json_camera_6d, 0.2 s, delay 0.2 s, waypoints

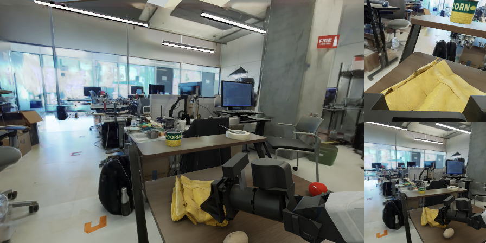R 74 237 461, -73 10 68, 65 -19 73, 38. Camera 342, 3 -98 -18
{"arm": {"position": [0.074, 0.237, 0.461], "rotation": [-0.199, -0.977, -0.072, 0.654, -0.188, 0.733], "gripper": 0.038}}

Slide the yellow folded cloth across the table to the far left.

{"arm": {"position": [0.064, 0.200, 0.456], "rotation": [-0.158, -0.981, -0.113, 0.651, -0.190, 0.735], "gripper": 0.038}}
